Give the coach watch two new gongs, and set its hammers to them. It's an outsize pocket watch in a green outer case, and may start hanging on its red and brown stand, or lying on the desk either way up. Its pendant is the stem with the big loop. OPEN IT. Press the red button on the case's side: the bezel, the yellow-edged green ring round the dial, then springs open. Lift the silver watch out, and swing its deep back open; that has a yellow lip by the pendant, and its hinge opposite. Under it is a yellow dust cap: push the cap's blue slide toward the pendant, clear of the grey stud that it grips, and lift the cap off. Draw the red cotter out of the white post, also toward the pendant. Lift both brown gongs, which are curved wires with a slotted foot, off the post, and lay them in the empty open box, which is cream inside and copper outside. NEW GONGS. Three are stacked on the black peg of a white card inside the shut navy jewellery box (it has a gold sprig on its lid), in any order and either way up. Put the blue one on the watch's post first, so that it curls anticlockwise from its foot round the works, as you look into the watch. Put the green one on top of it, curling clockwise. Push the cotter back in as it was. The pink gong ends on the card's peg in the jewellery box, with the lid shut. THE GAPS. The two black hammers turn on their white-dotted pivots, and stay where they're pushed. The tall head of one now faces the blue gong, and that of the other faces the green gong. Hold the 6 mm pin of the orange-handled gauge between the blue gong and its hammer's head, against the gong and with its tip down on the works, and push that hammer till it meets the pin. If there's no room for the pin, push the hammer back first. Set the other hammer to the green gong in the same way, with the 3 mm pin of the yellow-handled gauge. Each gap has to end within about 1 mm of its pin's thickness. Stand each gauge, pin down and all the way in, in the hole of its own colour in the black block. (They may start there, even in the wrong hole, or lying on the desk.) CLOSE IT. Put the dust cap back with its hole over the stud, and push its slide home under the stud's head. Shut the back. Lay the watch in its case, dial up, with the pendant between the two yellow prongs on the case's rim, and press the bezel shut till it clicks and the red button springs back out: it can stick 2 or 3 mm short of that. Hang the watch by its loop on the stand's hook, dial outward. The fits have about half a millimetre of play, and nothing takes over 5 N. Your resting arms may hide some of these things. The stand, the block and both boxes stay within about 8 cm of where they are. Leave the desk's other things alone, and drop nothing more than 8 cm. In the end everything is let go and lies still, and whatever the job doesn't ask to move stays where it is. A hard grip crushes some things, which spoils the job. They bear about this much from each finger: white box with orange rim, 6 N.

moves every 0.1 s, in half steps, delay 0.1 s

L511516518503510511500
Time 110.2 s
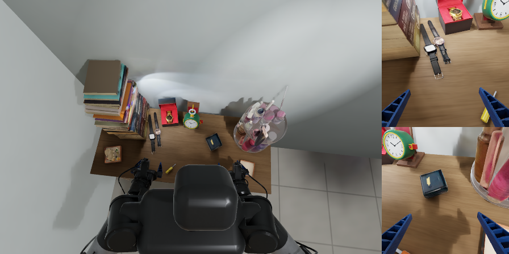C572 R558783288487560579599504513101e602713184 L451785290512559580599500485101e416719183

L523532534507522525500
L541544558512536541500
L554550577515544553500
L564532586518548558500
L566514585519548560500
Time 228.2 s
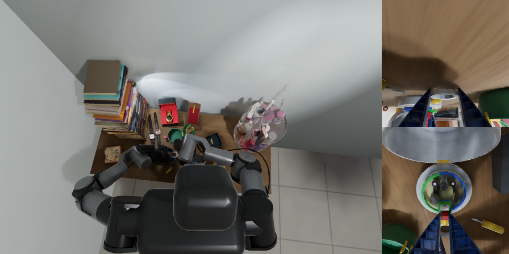C572 R494803299491600502469500405011e563728275 L482809304553583518468500595038e401725247

R509502497499500496490e502486513
R511502497e506486514
R514500496
R514500496
R511500497
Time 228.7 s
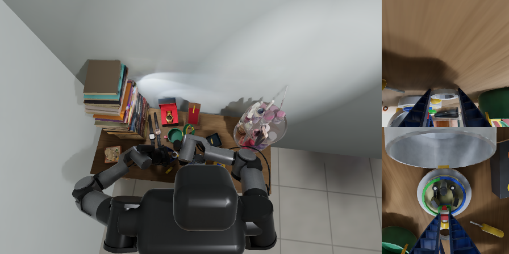C572 R496803299493600502469500405011e564727277 L482809304553583517468500595038e401725247

R507502498
R504502499 L496500501
R504502499 L496500501
R504502499 L496500501
R504502499
R504502499
R504502499
R504502499
R504502499498500499514 L498500501499500502523
R504500499498500499512 L496500501499500502523
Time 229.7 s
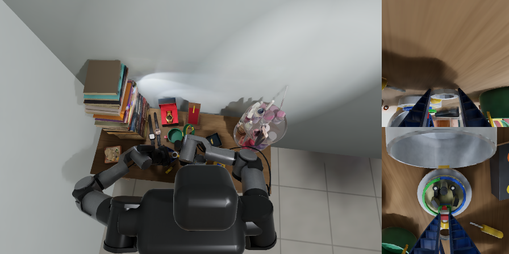C572 R497803298493600502469500405013e565727277 L482809304553583518468500595045e401724247

R504476499501502498508 L487480496500500500515
R501450498 L478460489
R524430497508502494500 L479464479492494512500
R551422490512506487500 L490476470484490524500
R573422487513500498500e581456516 L505482462478482539500
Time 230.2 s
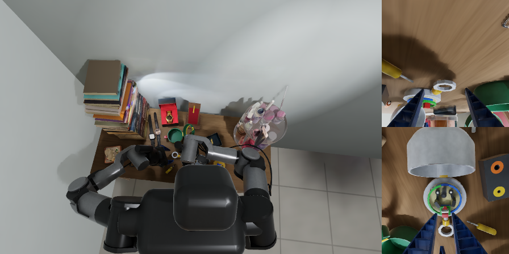C572 R505792296501600505465505406022e573723277 L477803300544589515463503593059e402722250

R590424488512496510500e624444504 L512488455469474553500
R602444494509492519500 L521492452466474557500
R590462492505488531500 L518496455465474558500
R573482493503492526500 L514500462467476555500
R554492495500496519500 L512502468471478548500
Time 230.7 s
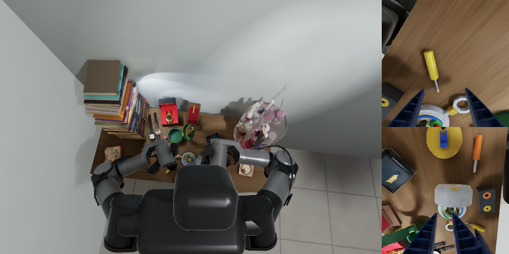C572 R527779293482598511471506404022e599713272 L478802288492599488437504578059e421729266

R522496496499498510500 L507502477479484535500e579486557
R508498500 L507502483484490524500e552474549
R496496501 L498500499494498513500
R496496501
R496496501
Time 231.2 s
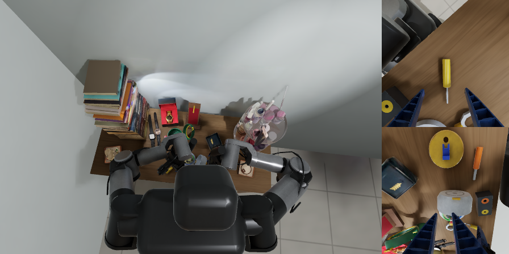C572 R530779293479597510472504404022e608710266 L479803285476594475430501571059e436728276

R496496501
R496498501
hold
hold
L498502501500498500467
L493506502502498501466
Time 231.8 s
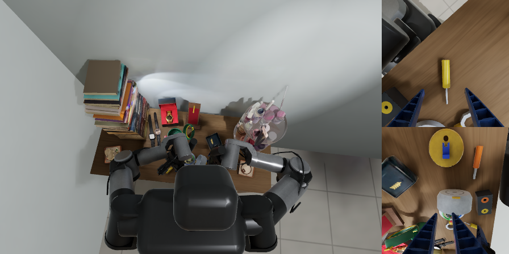C572 R530779293478597510472504404022e608710266 L479803285476594475430501571047e435728276

L490522497502498501480
L489538488e491486510
L489534488e490478518
L487518500
L496508501
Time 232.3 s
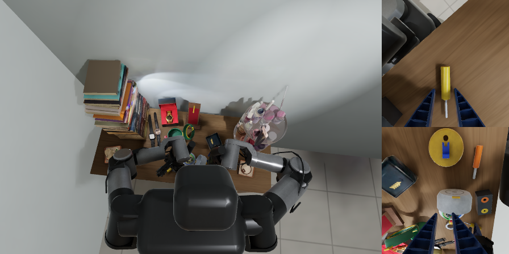C572 R529779293478597510472504404022e608710266 L477809283476594476430500571027e434726277

hold
hold
hold
L500502500500500500473
L500502500500500500473
L500500500500500500488
